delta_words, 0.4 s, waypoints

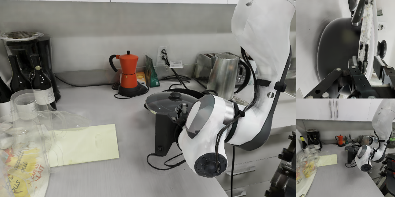R 122 393 626, -6 24 97, -1 -97 24, 31. Camera 515, 1 46 89, 100 -2 0

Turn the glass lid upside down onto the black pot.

R right 42 up 27 away 2 tipnear 2 tipright 1 close 31
